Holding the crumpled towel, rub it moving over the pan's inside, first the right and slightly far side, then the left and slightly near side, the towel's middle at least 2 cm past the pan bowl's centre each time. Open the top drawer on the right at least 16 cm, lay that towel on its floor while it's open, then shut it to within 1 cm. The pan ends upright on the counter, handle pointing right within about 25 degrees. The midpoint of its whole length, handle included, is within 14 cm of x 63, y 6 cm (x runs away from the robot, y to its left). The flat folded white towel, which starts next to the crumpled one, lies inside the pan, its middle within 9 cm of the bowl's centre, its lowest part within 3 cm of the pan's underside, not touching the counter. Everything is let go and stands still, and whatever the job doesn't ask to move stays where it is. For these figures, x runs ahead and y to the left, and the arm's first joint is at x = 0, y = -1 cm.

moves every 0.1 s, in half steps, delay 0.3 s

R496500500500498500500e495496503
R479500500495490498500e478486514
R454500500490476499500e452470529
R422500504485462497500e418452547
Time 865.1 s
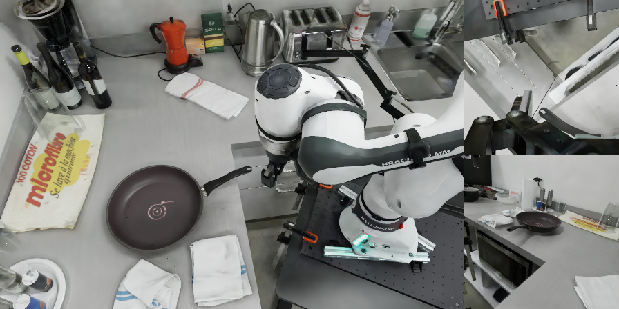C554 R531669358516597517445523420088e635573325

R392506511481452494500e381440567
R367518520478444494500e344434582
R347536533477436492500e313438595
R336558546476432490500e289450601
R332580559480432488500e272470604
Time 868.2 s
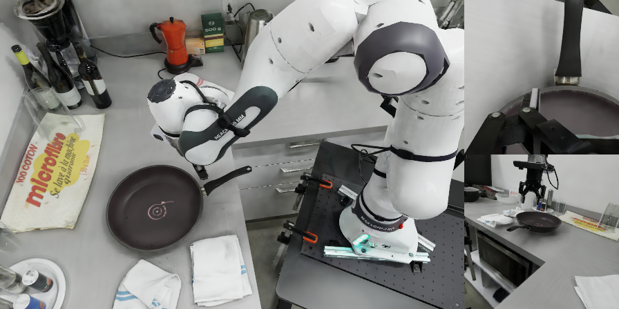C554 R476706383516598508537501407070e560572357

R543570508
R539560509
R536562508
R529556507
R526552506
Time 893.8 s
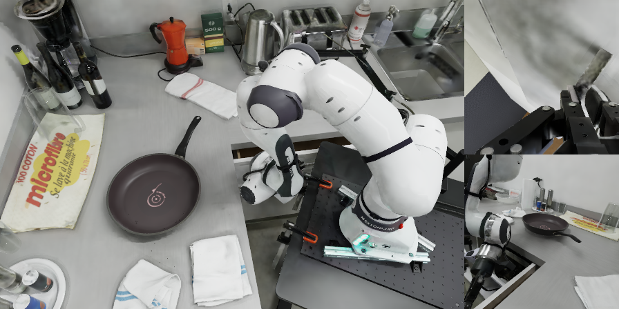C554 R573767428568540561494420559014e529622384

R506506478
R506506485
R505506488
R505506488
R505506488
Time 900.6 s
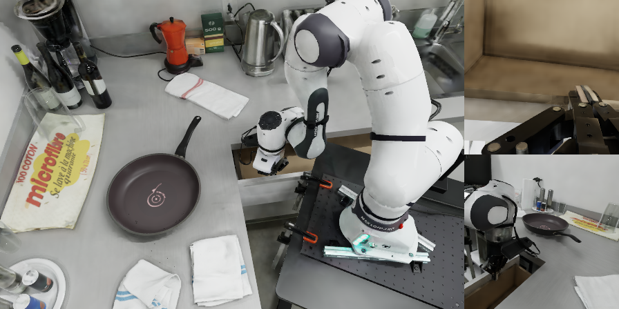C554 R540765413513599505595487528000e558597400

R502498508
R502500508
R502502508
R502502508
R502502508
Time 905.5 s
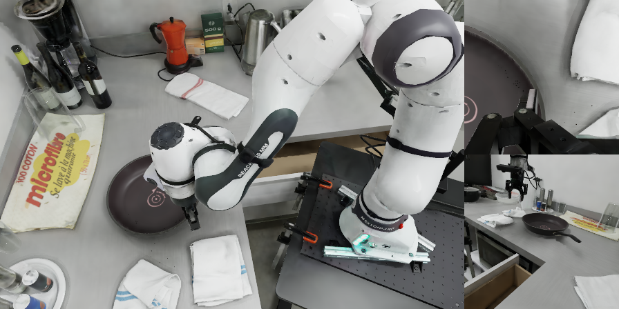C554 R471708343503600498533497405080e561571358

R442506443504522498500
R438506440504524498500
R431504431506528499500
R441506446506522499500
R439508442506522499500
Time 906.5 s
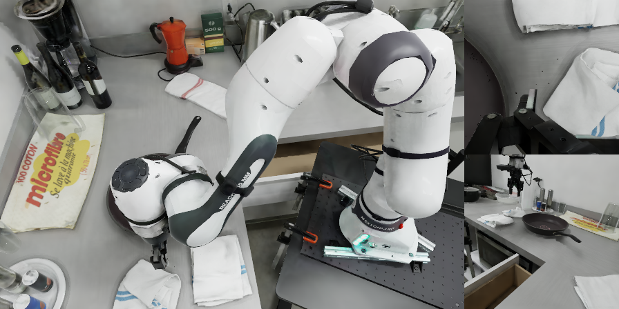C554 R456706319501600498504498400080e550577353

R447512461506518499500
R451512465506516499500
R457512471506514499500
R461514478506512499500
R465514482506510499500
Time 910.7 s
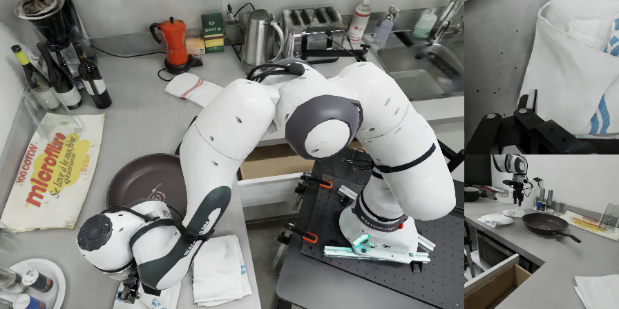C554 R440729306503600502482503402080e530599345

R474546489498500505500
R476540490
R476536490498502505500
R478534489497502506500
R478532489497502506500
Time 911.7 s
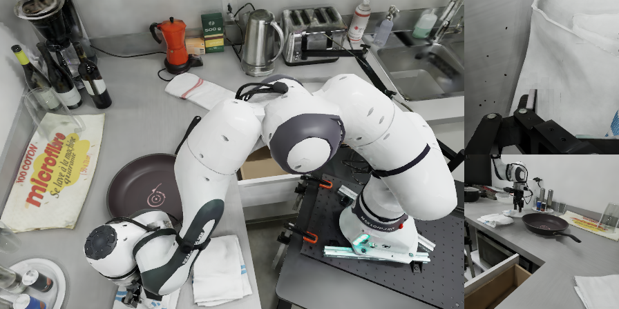C554 R438740306503600502482503402080e525607344

R484530491
R485530492497500504460
R485530492497500504460
R487528493499500503460
R495528498501500502460
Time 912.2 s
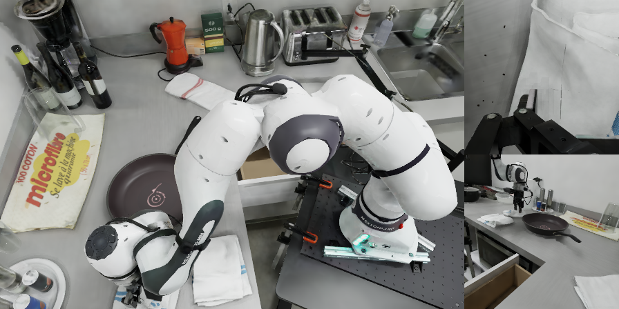C554 R438741306503600502482502402079e525607344

R498526505500502500460
R500528509500502500460
R502526508500502500460
R502526508500502500460
R502526508
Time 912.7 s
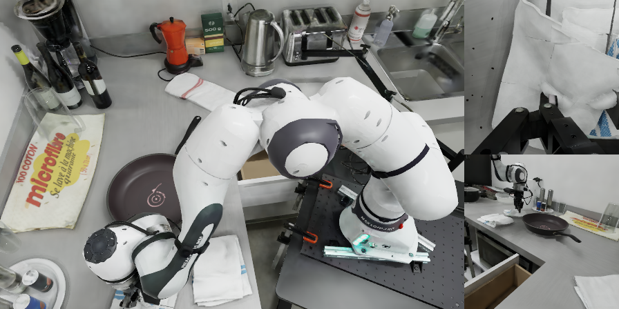C554 R436741304501600501482501402048e524608343

R502526508
R502526508
R502526508
R502526508
R502526508
R502526508
R502526508
R502526508
R502526508
R502526508
R502526508
R502526508
R502526508
R502526508
R502526508
R502526508
R502518508
R502510508
R502486508
R502464508
R503428510500508500490
R505394509502514499490
R510360510501520497490
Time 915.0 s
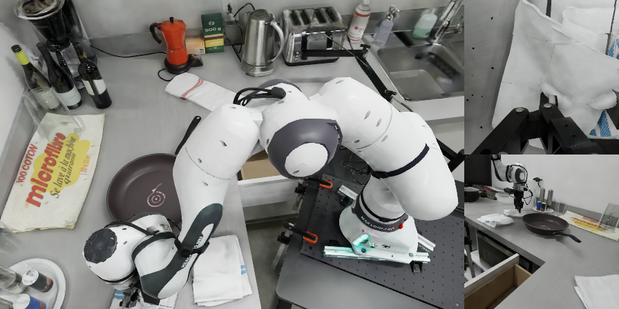C554 R435741304500600501481501402048e525608343

R521338509500526496460
R531340520500532496466
R500500500500500500468
R500500500500500500468
R503528496499498498468
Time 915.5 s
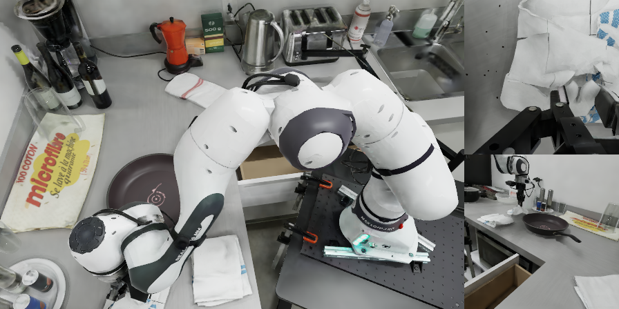C554 R431725305498600502472502404031e528602343

R498510496
R494490497
R492484498
R494484497
R496486497
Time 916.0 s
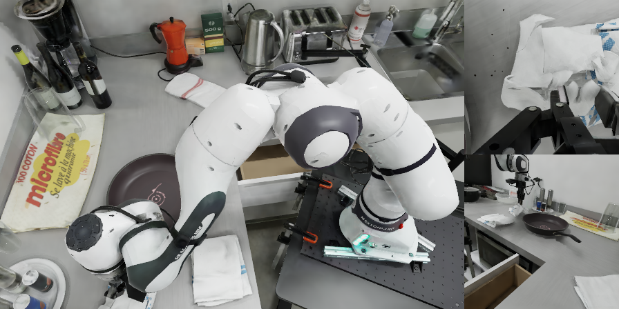C554 R432724306498600503469503405031e529600342

R498488496
R501490497
R504492498
R504494500
R504494500
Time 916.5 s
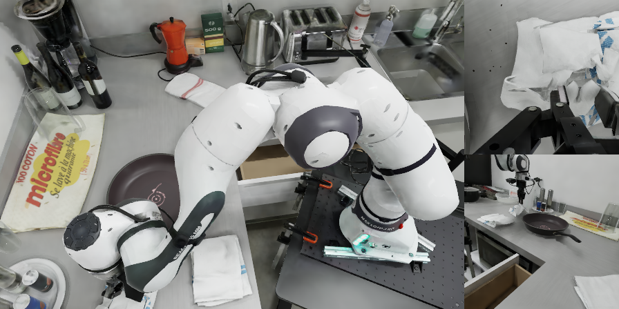C554 R430723306497600503469502405031e529600342

R506496499
R507496501
R507498501
R507500501
R508500502
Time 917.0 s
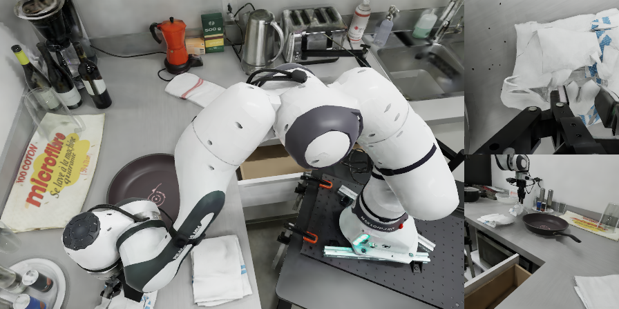C554 R430722305497600503469502405031e529599342

R506500503
R506500503
R504500503
hold
hold
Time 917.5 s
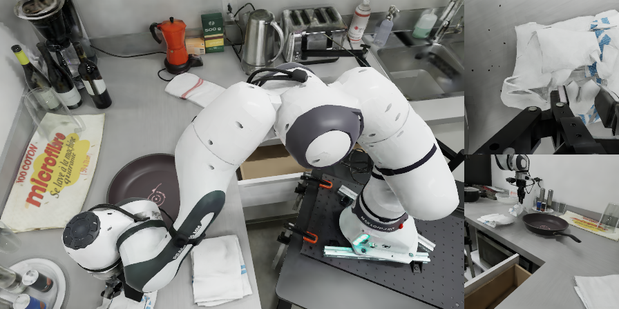C554 R430722305497600502469501405031e530599342

hold
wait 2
R499500503500504500540
R500500504500508500540
R502500508500522500540
R504500511500536500540
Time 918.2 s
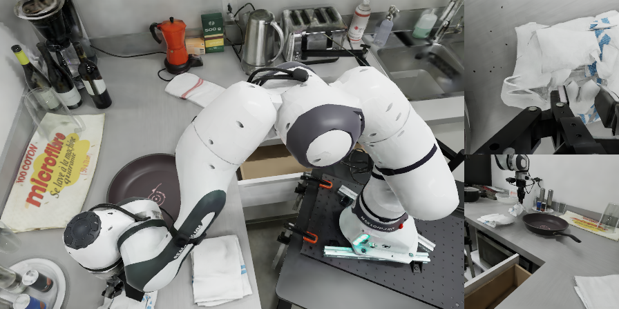C554 R431722305497600503469502405031e530599342

R508500514500546500538
R508500514500552500528
R508500514500554500519
R508498514500556500509
R508500514500556500500
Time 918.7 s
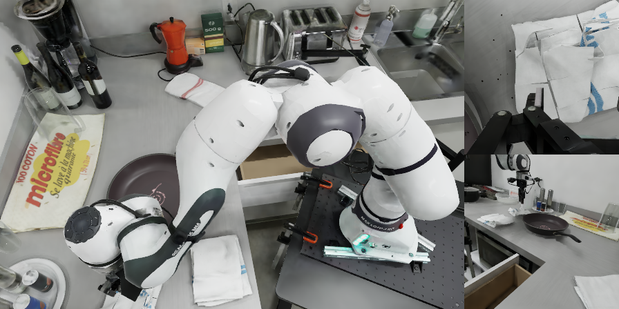C554 R431722308498600502455501411074e530598342

R509500513500556500500
R508500511500556500500
R508500511500556500500
R508502511500556500500
R508502511500556500500
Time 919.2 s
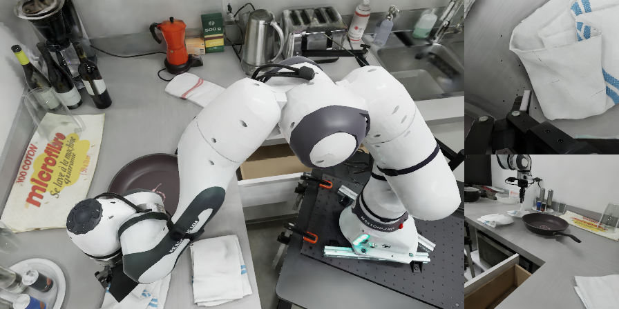C554 R432722312500600502428501430088e531597341

R508502511500556500500
R508502511500556500500
R508502511500556500500
R508502511501556502500
R508502511501554502500
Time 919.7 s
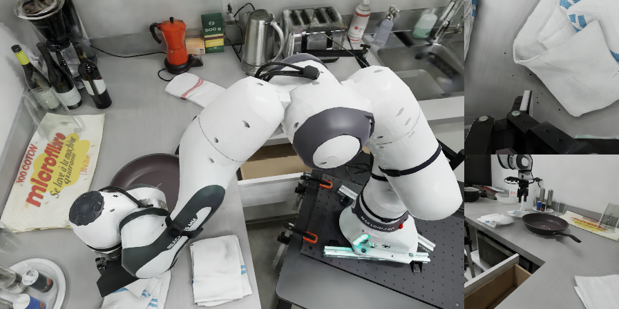C554 R434721315502600501409502458088e533595340

R507504510501554502500
R505510509499554503500
R504518507499552503500
R504540503499546503500
R502556499499540503500
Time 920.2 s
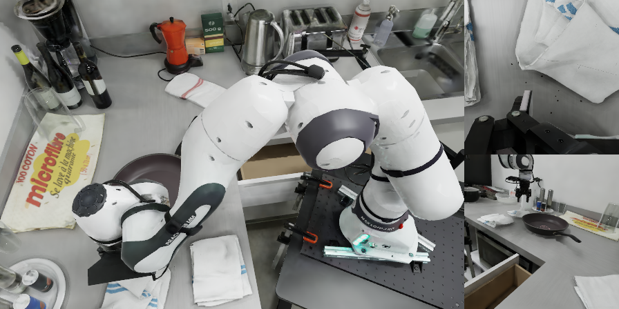C554 R435721319503600501400503491088e534594339

R499552494501528502500
R494558489501520502500
R491560487501514502500
R488560486499510503500
R486548487499508503500
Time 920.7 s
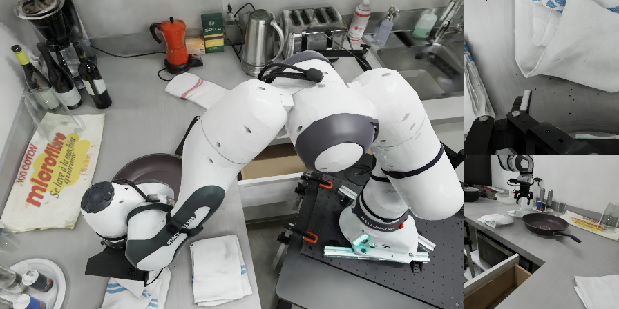C554 R437725321503600500401503515088e533594338

R484544488499506503500
R483540489
R483540489
R482542487
R482540487
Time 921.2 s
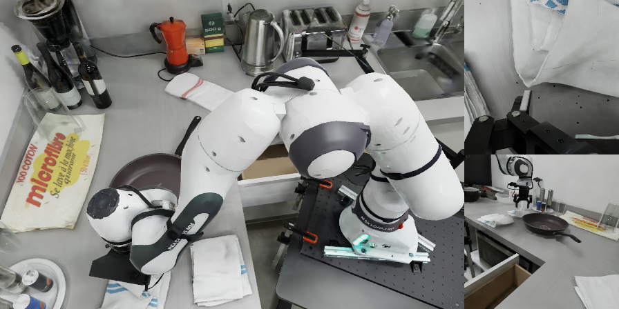C554 R438731321504600499402504519088e531597337

R481540485
R479538486
R479534486
R479528486
R479524486
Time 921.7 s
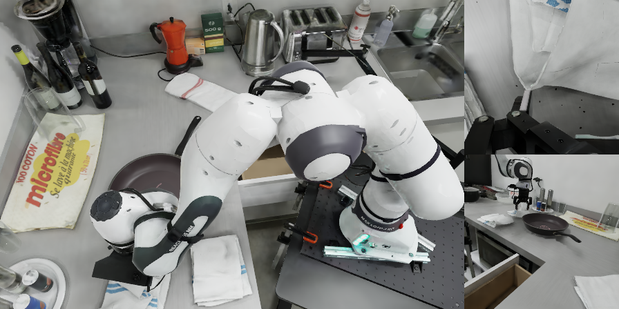C554 R439735321504600499402504519088e530599337

R479522486
R479522486
R479522486
R482522487
R486516492
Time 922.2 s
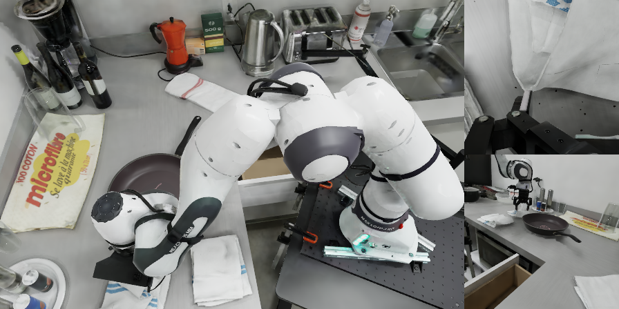C554 R438736321503600499402504519088e530600337

R491510496
R496502500
R499496503
R502494504
R504494503
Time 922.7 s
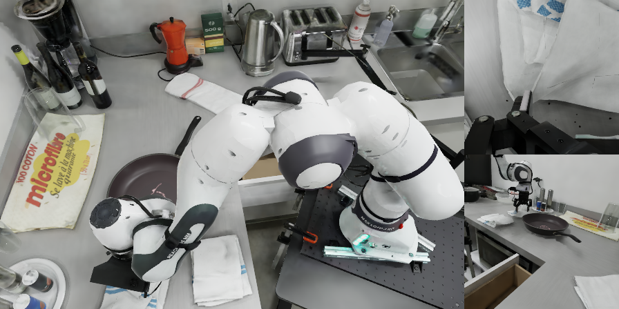C554 R436739319502600499402502521088e528603336

R505496502
R505496502
R505496502
R505496502
R505496502
R505496502
R505486502500494500500
R505474502500488500500
R504450500500474500500
R507430501502460499500
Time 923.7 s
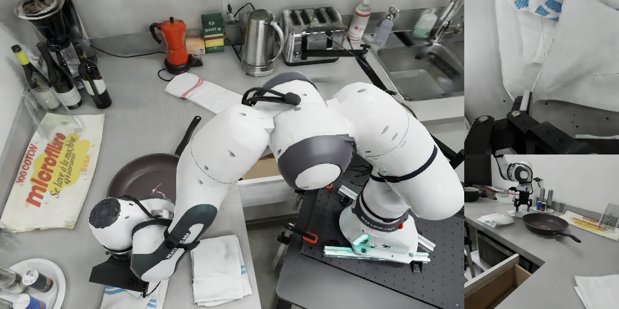C554 R435739319502600499402502521088e528603336

R511428496501450497492
R517430493502444495492
R518446490502442495493
R518462490502440495500
R517474489501440493500
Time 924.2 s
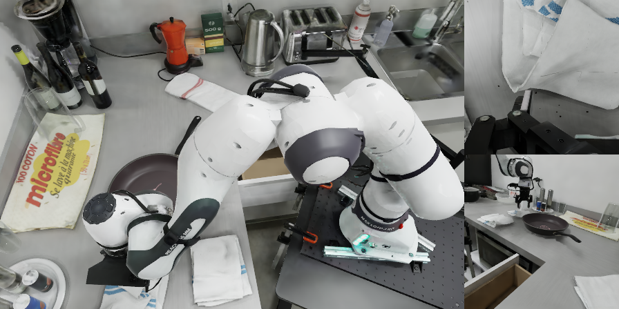C554 R433730318500600499400500504083e530599337

R515478490501440493500
R512478489502440495500
R508476489500440496500
R505474488500438496500
R503472489502438495500
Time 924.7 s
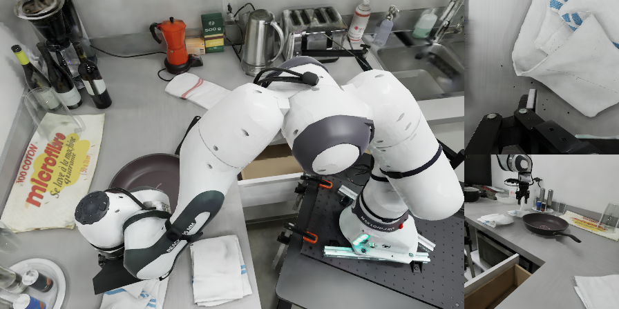C554 R434724315500600500405500469080e532596338

R501472490502440495500
R499472489502440495500
R498472488502440495500
R496474489503440496500
R497474490503440496500
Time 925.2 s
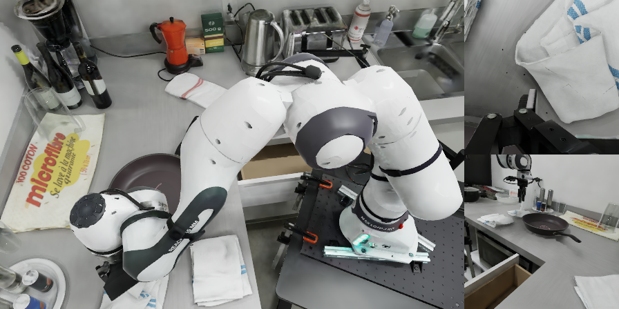C554 R434720312500600500422500438080e533595339

R497474490503440496500
R497472490502440495500
R497472490502440495500
R495472491501442497500
R493474492501442497500
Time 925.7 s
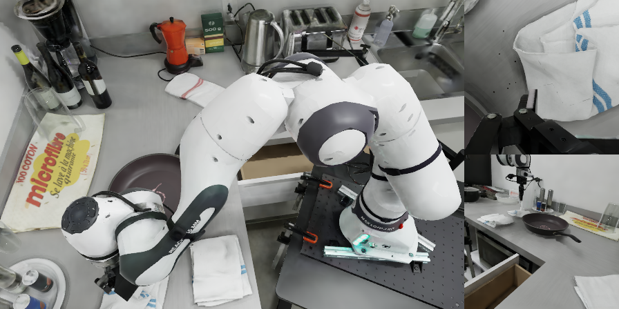C554 R433716308500600500448500414080e533594340

R496478497503454496500
R498482501503464496500
R497486504503476496500
R499490507503484496500
R499492510503490496500
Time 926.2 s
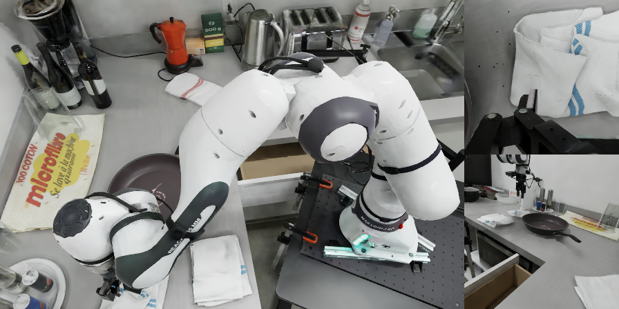C554 R433713304500600500478500403080e533594341

R499494510503494496500
R499494510503494496500
R499494510503494496500
R498494508
R496498505
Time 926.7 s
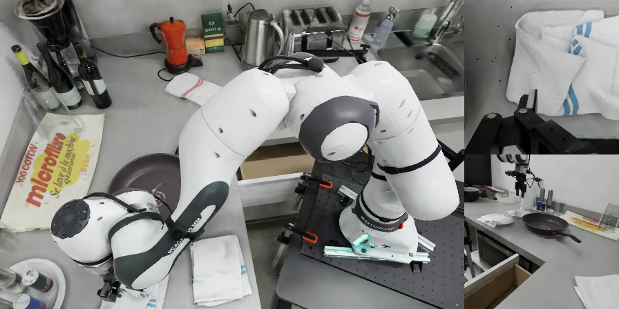C554 R433712304500600500484500401080e533594341

hold
R498504496
R498506496
R498506496
R497506499
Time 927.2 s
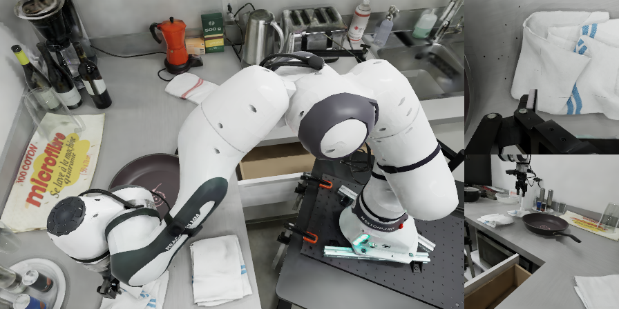C554 R432710305502600501486502401080e533594342

R497504499
hold
hold
hold
hold
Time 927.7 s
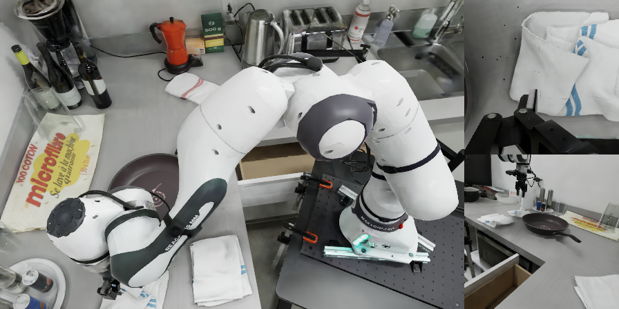C554 R432711305502600501486501401080e533595342

hold
R496510502
R493520504
R482548512
R471570518
R469566519
R464576517
R462582514498498505500
R466570509498498505500
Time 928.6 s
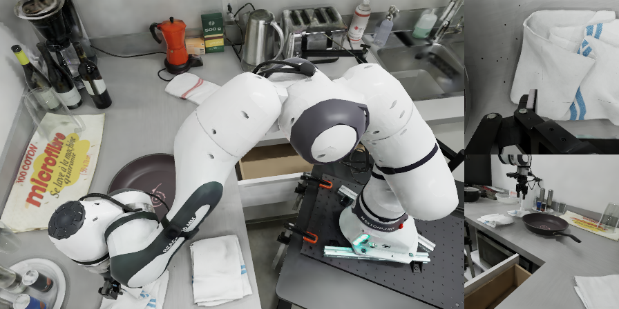C554 R432717307504600502486502401080e530598342

R470574507498498505500
R473572505
R477562503501498506500
R479556500501498506500
R483548498501498506500
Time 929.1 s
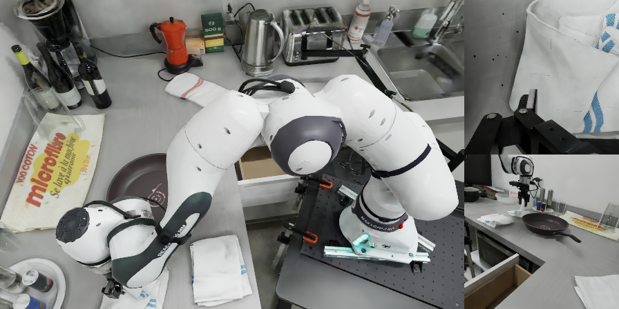C554 R428730309504600501487501401080e525607343

R485542497
R486532499
R487528500
R487524500
R487526500
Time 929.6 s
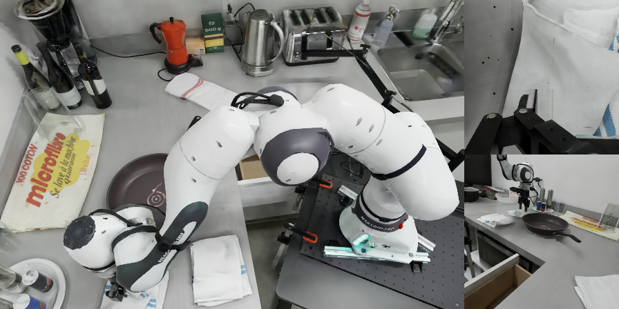C554 R428740310504600501487501401080e522613342

R488528502
R489530501
R489532501
R489528501
R491528500
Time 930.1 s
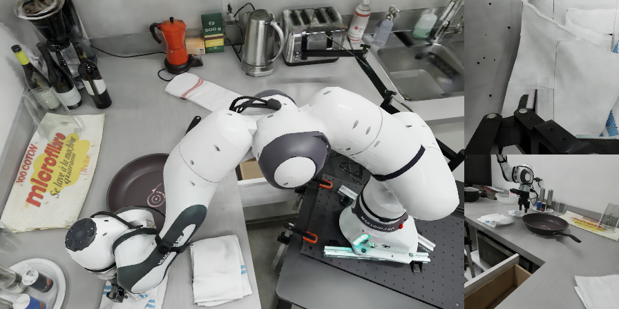C554 R427742309504600501487501401080e522615342

R492526502
R492524502
R492524502500500504460
R492524502500500504460
R495524503502500504460
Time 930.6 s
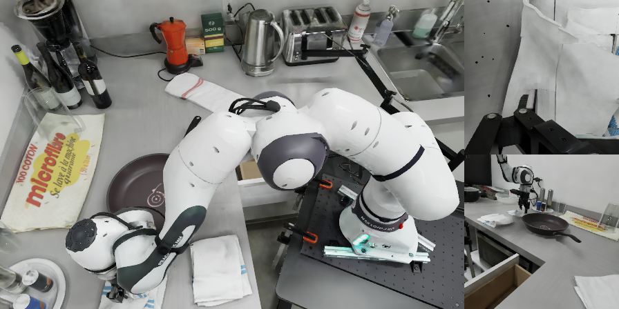C554 R427743309504600501487501401080e521616342

R501526506501500502460
R506530506501500502460
R507532508502500499460
R507530508502500499460
R507530508502500499460
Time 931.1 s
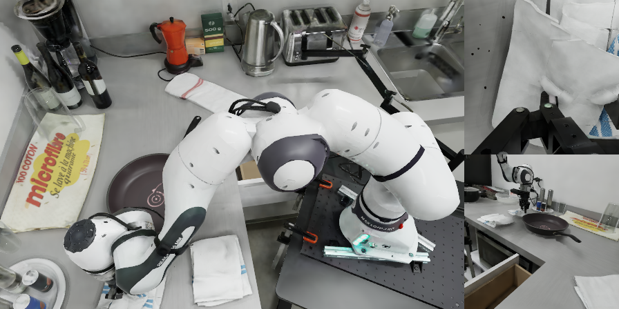C554 R425742309502600500488501401047e521616341

R507530508
R507530508
R507530508
R507530508
R507530508
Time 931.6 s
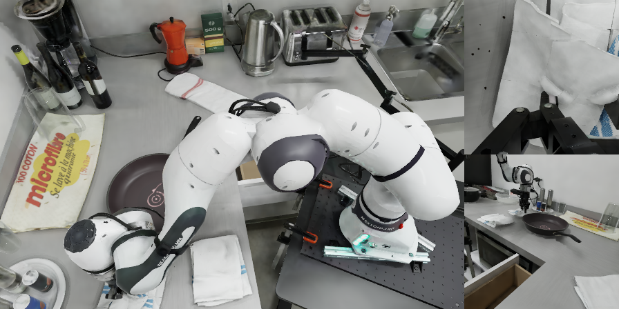C554 R425742309502600500487501401047e521616341

R507530508
R508530507
R508530507
R508530507
R508530507
R508530507
R508530507
R508530507
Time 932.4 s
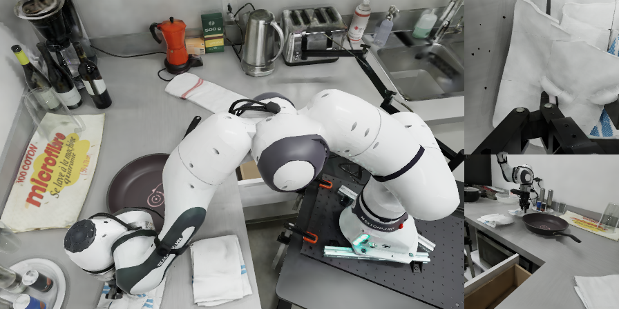C554 R425742309502600500487501401047e521616341

R508530507
R508530507
R508530507
R508530507
R508530507
R508530507
R508530507
R508530507
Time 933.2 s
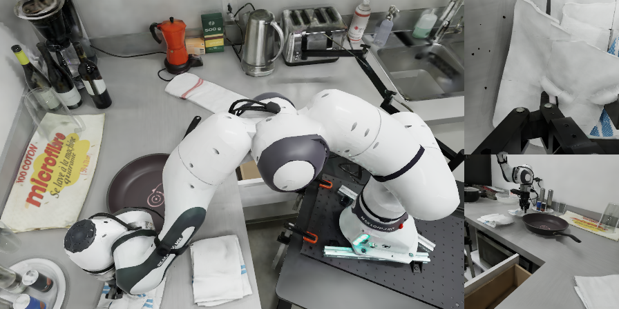C554 R425742309502600501487501401047e521616341

R508530507
R508530507
R508530507
R508528507
R508528507
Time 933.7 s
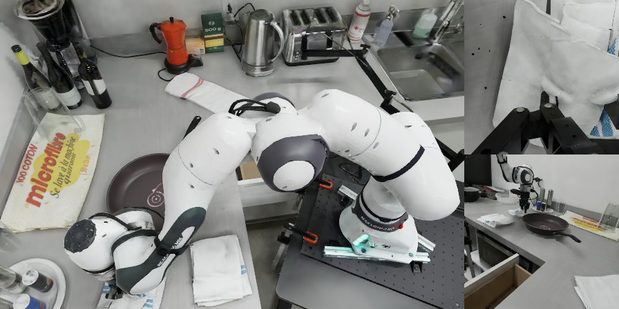C554 R425742309502600501487501401047e521616341

R508530507
R508530507
R508530507
R508528507
R508528507
